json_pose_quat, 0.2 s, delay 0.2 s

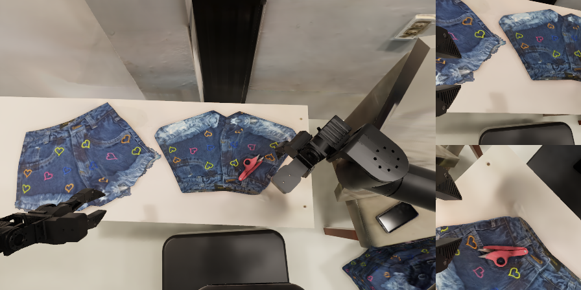R 362 -187 136, -1 0 -100, 74 68 -1, 56. L 263 341 172, 33 -27 -91, -94 0 -34, 39. Camera 215 27 913, 26 -1 -97, -4 -100 0
{"right": {"position": [0.362, -0.187, 0.136], "rotation": [0.002, -0.403, -0.915, 0.003], "gripper": 0.056}, "left": {"position": [0.263, 0.341, 0.172], "rotation": [0.027, -0.673, 0.707, -0.215], "gripper": 0.039}}

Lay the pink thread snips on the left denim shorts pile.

{"right": {"position": [0.360, -0.194, 0.141], "gripper": 0.057}, "left": {"gripper": 0.040}}
